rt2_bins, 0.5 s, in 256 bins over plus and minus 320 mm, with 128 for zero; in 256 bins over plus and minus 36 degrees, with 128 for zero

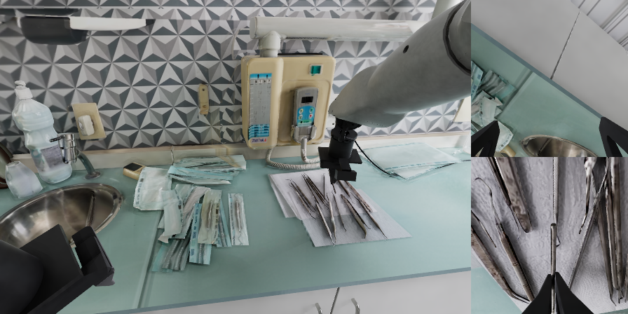R 728 -219 27, 12 -4 -99, 19 98 -2, 3. L 306 251 125, 36 -5 -93, -62 73 -28, 89. Base. Camera 150 59 394, 89 1 -45, 0 -100 -1

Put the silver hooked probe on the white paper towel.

0 128 124 127 131 127 138 206 128 128 128 128 128 128 2 128 128 128
